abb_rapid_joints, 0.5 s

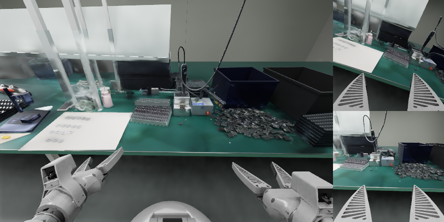R joints -160 7 9 -164 5 -5 8, 163 -268 235, 94 -1 -35, -1 -100 2, 119. L joints 141 -16 -10 -167 -18 30 -12, 217 254 224, 93 -2 -36, 10 -94 31, 119. Base. Camera -113 24 640, 84 0 -55, 0 -100 0
T_ROB_R: MoveAbsJ [-160.1,6.7,8.9,-164.3,5.0,-4.6,8.1], vmax, fine, tool0;
T_ROB_R: g_MoveTo 118.7;
T_ROB_L: MoveAbsJ [141.1,-16.5,-9.7,-166.5,-17.5,29.8,-11.6], vmax, fine, tool0;
T_ROB_L: g_MoveTo 119.2;
Set_base [0.0,0.0,0.0];

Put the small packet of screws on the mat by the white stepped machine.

Set_base [20.2,13.1,-1.4];
